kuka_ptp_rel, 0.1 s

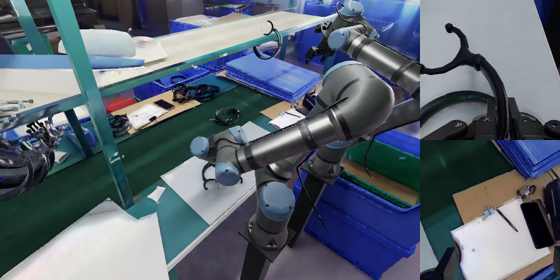R joints -102 -54 -113 -76 81 14, 294 -496 422, 41 -25 -88, -50 -86 1, 87. L joints -50 -69 -145 -89 59 144, 278 131 107, -2 -69 -72, -99 9 -6, 12. Camera -170 732 842, 56 -55 -63, -70 -72 0

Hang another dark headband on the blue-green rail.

L: PTP_REL {A1 -1.61, A2 4.37, A3 1.82, A4 -0.56, A5 1.61, A6 -4.15}
L: GRIP(0.2)
